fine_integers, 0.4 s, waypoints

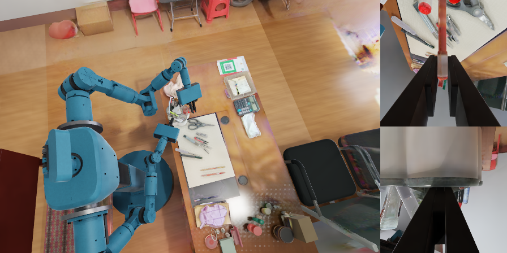R 390 277 96, 46 81 -37, -87 49 0, 0. L 529 272 188, 7 -70 -71, 94 29 -19, 9. Camera 391 -194 1362, 8 30 -95, 97 -24 0
38971,27704,9567,-10167,17407,6878,0,52922,27249,18818,14197,20872,-7999,880

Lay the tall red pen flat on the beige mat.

38948,27722,9571,-10178,17389,6881,0,54052,26115,22258,14281,20814,-7995,0
